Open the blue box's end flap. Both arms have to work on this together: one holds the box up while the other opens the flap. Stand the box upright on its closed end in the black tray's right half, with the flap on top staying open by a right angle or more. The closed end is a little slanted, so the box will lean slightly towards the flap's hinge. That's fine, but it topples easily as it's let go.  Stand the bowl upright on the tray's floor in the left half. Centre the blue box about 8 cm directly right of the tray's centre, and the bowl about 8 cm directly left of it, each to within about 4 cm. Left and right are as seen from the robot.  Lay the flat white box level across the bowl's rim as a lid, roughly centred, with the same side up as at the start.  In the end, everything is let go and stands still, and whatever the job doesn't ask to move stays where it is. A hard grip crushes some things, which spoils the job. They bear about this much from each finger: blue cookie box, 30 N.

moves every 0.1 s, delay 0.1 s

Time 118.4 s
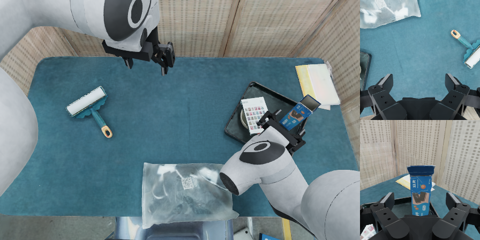C568 R595667318573527563566495425085e557552214 L481625336499600496403500523085e444554225

done
